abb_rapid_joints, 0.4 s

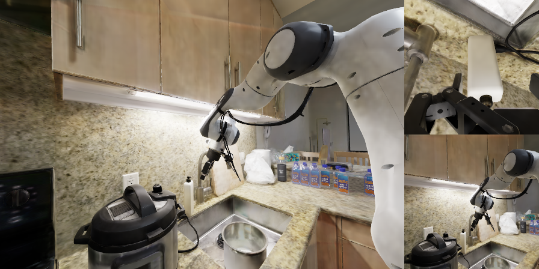R joints -27 17 4 -109 28 138 -72, 650 -219 364, 37 19 -91, -49 87 -2, 79. Camera 110 327 588, 71 -71 1, -71 -71 -2
MoveAbsJ [-26.6,16.7,3.5,-108.9,28.3,138.2,-71.6], vmax, fine, tool0;
g_MoveTo 79.0;

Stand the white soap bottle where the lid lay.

MoveAbsJ [-26.8,21.9,4.9,-102.0,28.7,135.3,-72.7], vmax, fine, tool0;
g_MoveTo 78.9;
